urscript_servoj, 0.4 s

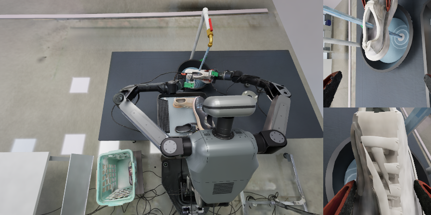R joints 26 138 -81 -12 -23 -30, 559 -99 190, 43 74 -52, 89 -24 40, 60. L joints -43 134 -44 42 59 4, 452 95 300, 57 -51 -65, -72 7 -69, 91. Camera -67 288 1166, 36 -2 -93, -6 -100 0
servoj([0.4577, 2.4004, -1.4092, -0.2044, -0.3980, -0.5313]) # right
rq_move(88) # right
servoj([-0.7517, 2.3326, -0.7600, 0.7291, 1.0293, 0.0638]) # left
rq_move(1) # left

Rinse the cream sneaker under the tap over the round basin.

servoj([0.4809, 2.4293, -1.5139, 0.2537, -0.4380, -0.6582]) # right
rq_move(201) # right
rq_move(0) # left
